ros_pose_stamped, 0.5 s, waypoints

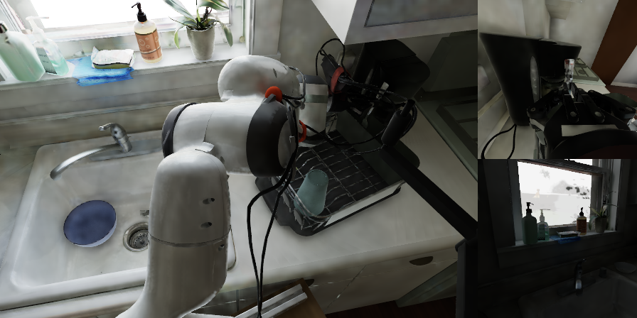R 416 -719 207, -22 -95 -22, -97 21 11, 16. Camera -81 -51 835, 57 -25 -78, -40 -92 0
pose: {position: {x: 0.4161, y: -0.7187, z: 0.2073}, orientation: {x: 0.517, y: -0.583, z: 0.360, w: 0.513}}
gripper: {position: 0.0157}

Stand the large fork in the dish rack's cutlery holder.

pose: {position: {x: 0.4166, y: -0.7183, z: 0.1930}, orientation: {x: 0.509, y: -0.591, z: 0.366, w: 0.508}}
gripper: {position: 0.0000}
